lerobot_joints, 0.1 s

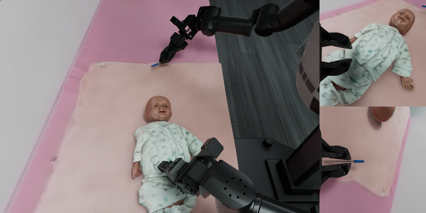R joints -19 -30 -13 -59 7 14 60, 547 -452 52, 66 41 -63, 52 -85 0, 8. L joints -39 50 -49 -87 -29 -15 -53, 530 195 98, 32 -40 -86, -66 55 -51, 28. Camera 536 522 855, 2 -64 -77, -100 -1 -1
{"right_j1.pos": -18.5, "right_j2.pos": -30.4, "right_j3.pos": -13.1, "right_j4.pos": -59.5, "right_j5.pos": 6.8, "right_j6.pos": 13.7, "right_j7.pos": 59.9, "right_grip.pos": 8, "left_j1.pos": -39.2, "left_j2.pos": 50.2, "left_j3.pos": -49.5, "left_j4.pos": -86.7, "left_j5.pos": -29.3, "left_j6.pos": -14.8, "left_j7.pos": -52.5, "left_grip.pos": 30}

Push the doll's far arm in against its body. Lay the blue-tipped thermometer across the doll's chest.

{"right_j1.pos": -18.5, "right_j2.pos": -30.4, "right_j3.pos": -13.2, "right_j4.pos": -59.5, "right_j5.pos": 6.8, "right_j6.pos": 13.7, "right_j7.pos": 59.9, "right_grip.pos": 0, "left_j1.pos": -39.0, "left_j2.pos": 50.4, "left_j3.pos": -49.5, "left_j4.pos": -87.1, "left_j5.pos": -29.3, "left_j6.pos": -14.8, "left_j7.pos": -52.3, "left_grip.pos": 32}
